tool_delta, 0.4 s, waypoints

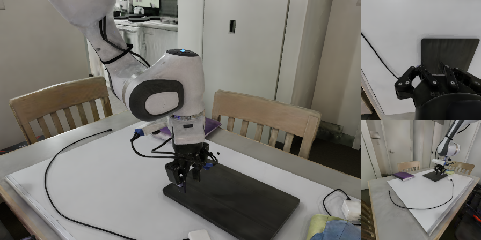R 23 469 623, 5 100 5, 67 -7 74, 53. Camera 535, 0 42 91, 100 0 0

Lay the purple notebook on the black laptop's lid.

R672551446457492528499
